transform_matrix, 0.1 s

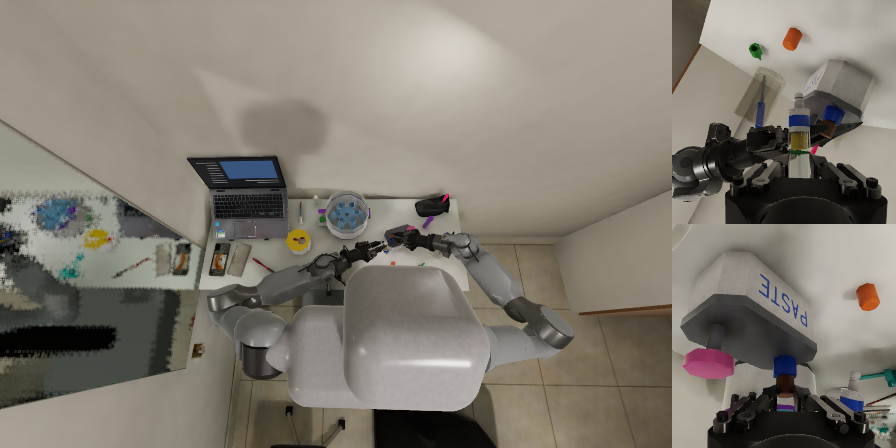R 433 -175 101, 33 76 -56, -92 39 -1, 19. L 381 -127 151, 42 -87 -26, 76 49 -43, 24. Camera 29 41 1296, 36 2 -93, 2 -100 -2
right matrix: -0.215 -0.920 0.327 0.433 -0.517 0.391 0.762 -0.175 -0.829 -0.005 -0.560 0.101; gripper: 0.019
left matrix: -0.500 0.757 0.421 0.381 0.017 0.495 -0.869 -0.127 -0.866 -0.427 -0.260 0.151; gripper: 0.024

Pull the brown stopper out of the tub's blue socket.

right matrix: -0.213 -0.922 0.324 0.433 -0.526 0.388 0.757 -0.177 -0.823 -0.009 -0.568 0.111; gripper: 0.000
left matrix: -0.389 0.814 0.431 0.399 0.111 0.506 -0.855 -0.143 -0.915 -0.285 -0.288 0.168; gripper: 0.000
